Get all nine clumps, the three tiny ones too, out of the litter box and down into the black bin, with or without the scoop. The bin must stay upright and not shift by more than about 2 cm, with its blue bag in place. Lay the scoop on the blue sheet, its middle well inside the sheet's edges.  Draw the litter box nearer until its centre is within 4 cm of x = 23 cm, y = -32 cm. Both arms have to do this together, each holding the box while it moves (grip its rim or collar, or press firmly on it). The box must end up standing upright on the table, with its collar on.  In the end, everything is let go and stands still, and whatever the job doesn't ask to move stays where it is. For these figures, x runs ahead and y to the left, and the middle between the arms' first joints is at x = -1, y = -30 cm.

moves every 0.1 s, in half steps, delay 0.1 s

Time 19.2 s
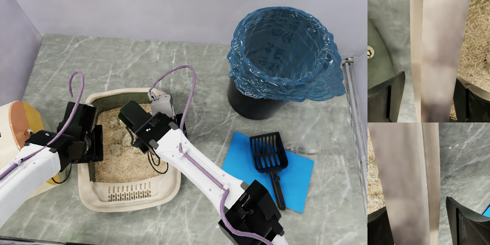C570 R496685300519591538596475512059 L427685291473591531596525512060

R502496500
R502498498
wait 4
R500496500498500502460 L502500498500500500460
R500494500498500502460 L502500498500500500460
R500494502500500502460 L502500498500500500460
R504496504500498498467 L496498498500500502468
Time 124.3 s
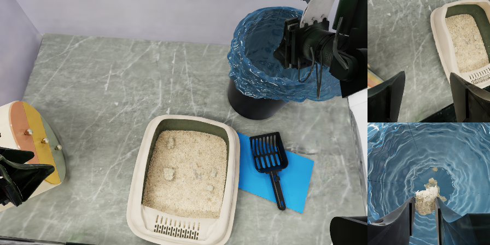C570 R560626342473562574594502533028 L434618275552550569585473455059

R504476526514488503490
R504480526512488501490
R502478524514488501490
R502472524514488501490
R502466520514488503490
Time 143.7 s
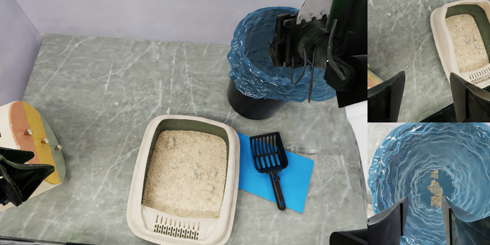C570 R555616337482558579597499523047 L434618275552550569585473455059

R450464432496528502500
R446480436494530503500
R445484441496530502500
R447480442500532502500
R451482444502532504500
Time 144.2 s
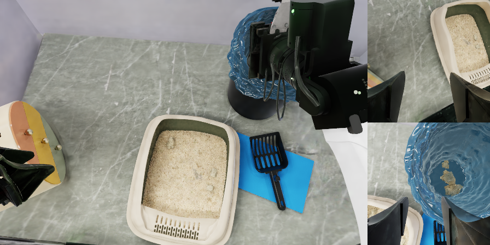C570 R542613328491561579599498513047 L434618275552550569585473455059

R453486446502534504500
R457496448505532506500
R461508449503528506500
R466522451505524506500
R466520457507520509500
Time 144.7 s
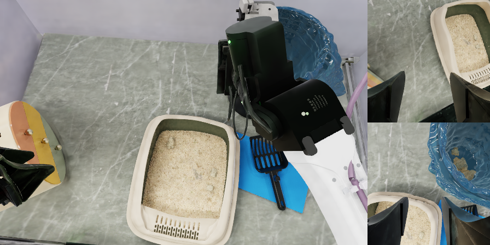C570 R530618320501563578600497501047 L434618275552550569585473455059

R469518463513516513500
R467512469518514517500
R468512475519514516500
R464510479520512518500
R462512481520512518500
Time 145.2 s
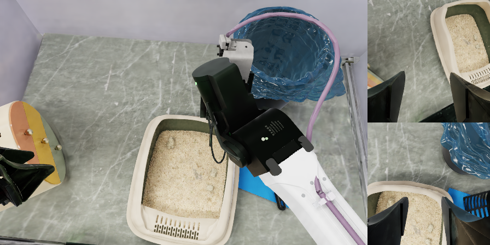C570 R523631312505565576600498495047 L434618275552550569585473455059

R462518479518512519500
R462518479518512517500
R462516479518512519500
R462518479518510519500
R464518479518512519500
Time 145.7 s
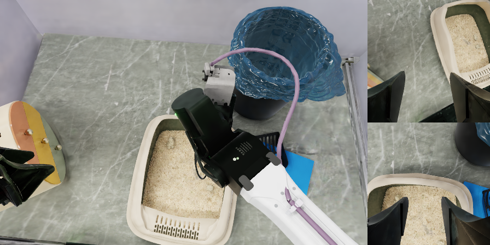C570 R516644307504564577600502493047 L434618275552550569585473455059

R462516479518512519500
R460516479518512519500
R460520479518510517500
R462526479516512517500
R462530481513512515500
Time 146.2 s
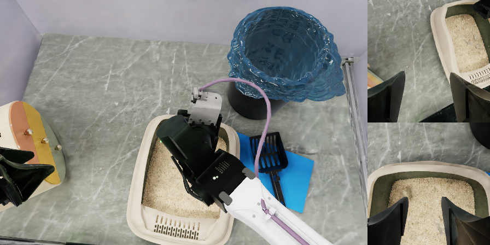C570 R509654301502562578599508491047 L434618275552550569585473455059

R462534483513512515500
R460544483511512513500
R462558479509512511500
R462564479507510509500
R464564477507510511500
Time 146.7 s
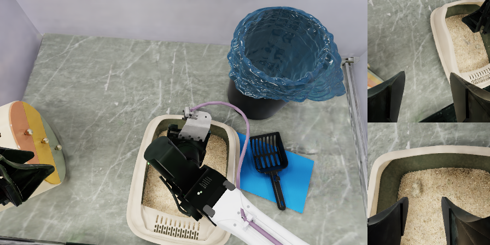C570 R501663297501560580598514489047 L434618275552550569585473455059

R462560481509512511500
R462558483509512511500
R466560497509512511500
R473562510509510509500
R485554529509510507500
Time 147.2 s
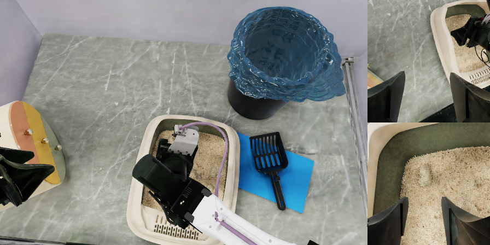C570 R494676293500559581597518487047 L434618275552550569585473455059

R491542539508508505500
R498528542506508505500
R499508534506506505500
R501500536506506503500
R499496536506504503500
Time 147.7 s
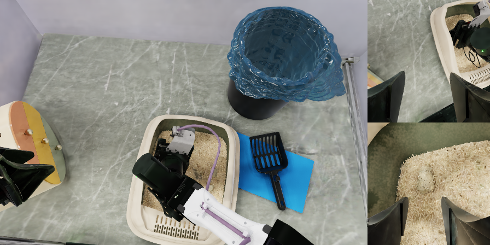C570 R493686296501558581597520485047 L434618275552550569585473455059

R495500535506502503500
R495500533
R493498533
R489494531
R489494531
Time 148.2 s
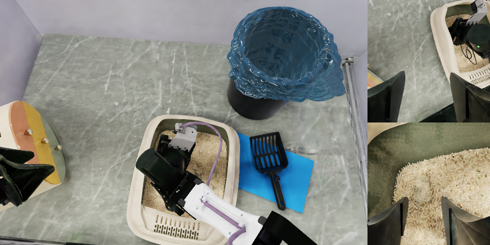C570 R493688300502557582596521483047 L434618275552550569585473455059

R492496527
R496496520
R495496514
R497496512
R495496512
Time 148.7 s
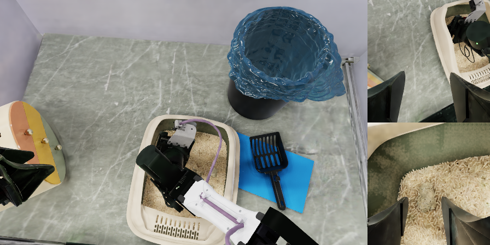C570 R492688302501556583596522484047 L434618275552550569585473455059

R497496510
R499496508
R500496502
hold
hold
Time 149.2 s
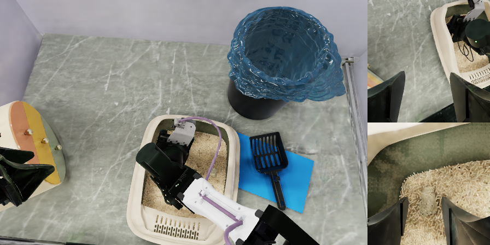C570 R492688304501556583596522484047 L434618275552550569585473455059

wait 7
R502500504500500500460
R505504506500500500460
R505504506500500500464
R505504506500500500481
R502504504500500500481
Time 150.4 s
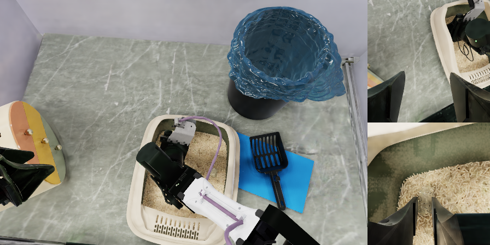C570 R493688304501556583596522484020 L434618275552550569585473455059

R500502502500500500481
R501496494
R501490484
R504462449
R505434415
R530394425498498496490
R546362448499498492490
R571356490497500488490
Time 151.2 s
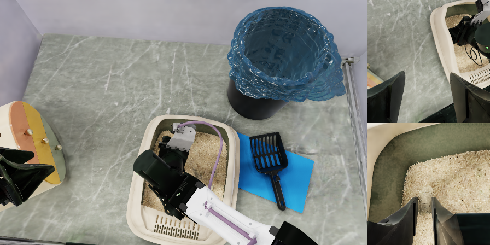C570 R492679297498557582597522487020 L434618275552550569585473455059

R588368514494500480490
R591372528490498477490
R589374526488492475490
R584372519488488475490
R581372513486486475490
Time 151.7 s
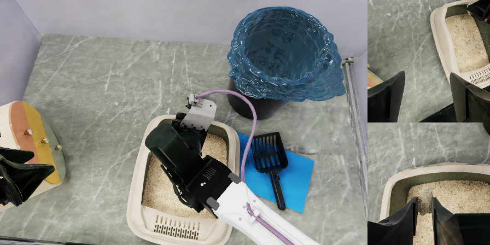C570 R504651304502556583597517486020 L434618275552550569585473455059

R581372513486486475490
R579374513486486477490
R586384515484486475490
R588400516482486473490
R592430522482482473490
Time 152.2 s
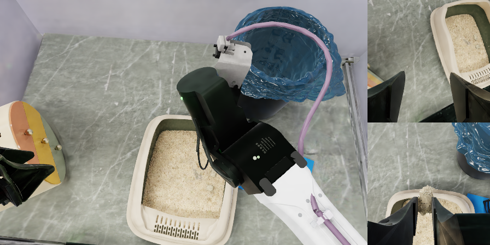C570 R518620313502555584599511490020 L434618275552550569585473455059

R592458524484478475490
R584486519486476479490
R568492518491474485490
R550490522497472490490
R544484522501472494490
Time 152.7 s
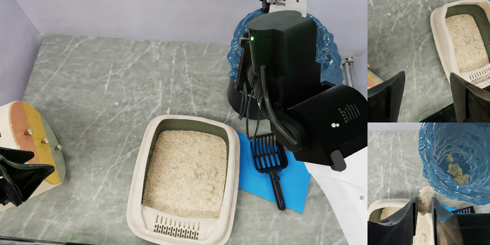C570 R536608320502557582600501496020 L434618275552550569585473455059

R544476526508474497490
R547466532512474501490
R545464538518474502490
R544464540520472504490
R538476545518472504490
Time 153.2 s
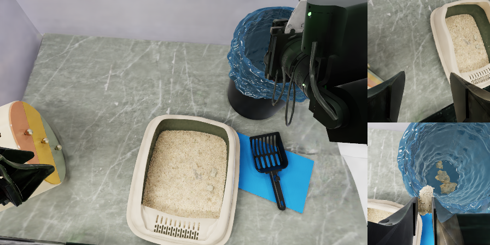C570 R549607326495556583600499507020 L434618275552550569585473455059

R534492547514472503490
R524516548506474501490
R519538553500474500490
R509560555494476501490
R505564556494478501490
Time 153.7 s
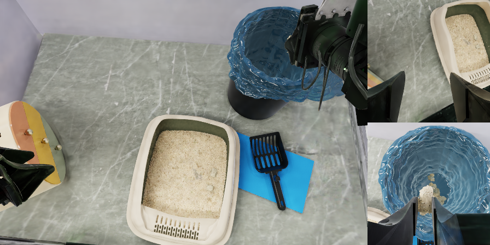C570 R559608334487553584599499517020 L434618275552550569585473455059

R495536539498484502490
R493522535502484502490
R493512533506486501490
R497516532506488501490
R500516528504490502490
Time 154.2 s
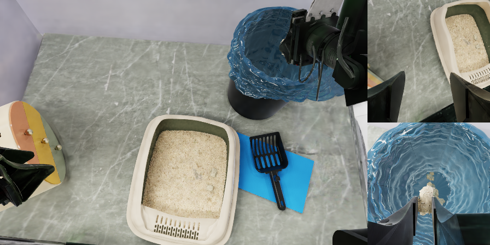C570 R560617340481557580597499524020 L434618275552550569585473455059

R498520526502492502490
R498520524500492502490
R496516522502492504490
R498512522502492504490
R498510518504492504490
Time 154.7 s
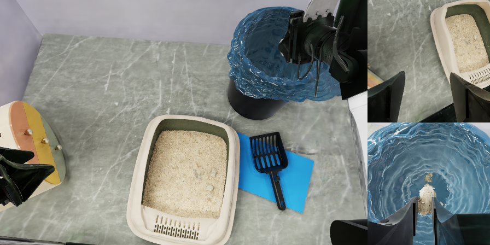C570 R562622344480559578597499526020 L434618275552550569585473455059

R498510520504492502490
R496512520502492502490
R494512519502494502490
R493508515502494504490
R495502508502496504490
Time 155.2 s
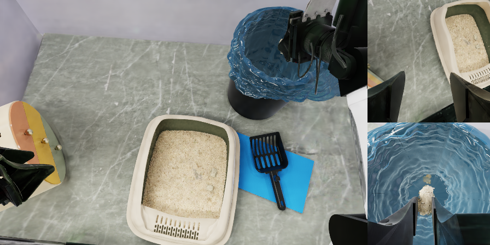C570 R562624346478559578596499528020 L434618275552550569585473455059

R493498507504496504490
R495498506504496504490
R493498507504496504490
R494500505
R496504502
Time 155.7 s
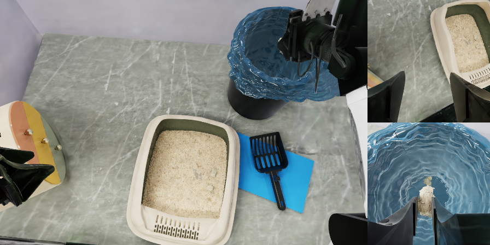C570 R562624347477557579596499529020 L434618275552550569585473455059

R498506500
R500508498
R500506498
R500506498
hold
